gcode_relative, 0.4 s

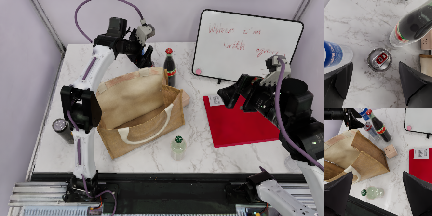R 228 -184 372, 85 41 -33, 25 -86 -45, 85. L 527 108 183, 43 -63 -64, -83 -56 -1, 77. Camera -157 -1 970, 48 4 -87, 1 -100 -4

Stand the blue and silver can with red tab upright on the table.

T2 G91 G1 X-0.5 Y-0.3 Z-0.6 A0.2 B-0.1 C0.0 S77.6
